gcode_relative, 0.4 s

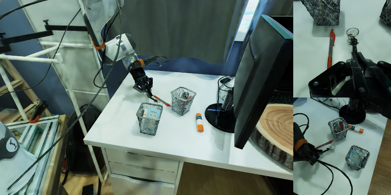R 508 327 54, 32 -60 -73, -89 -45 -3, 9. Camera 308 -313 500, 23 79 -57, 96 -28 0

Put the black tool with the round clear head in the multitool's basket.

G91 G1 X19.2 Y-19.2 Z71.4 A16.1 B6.7 C-21.4 S0.5
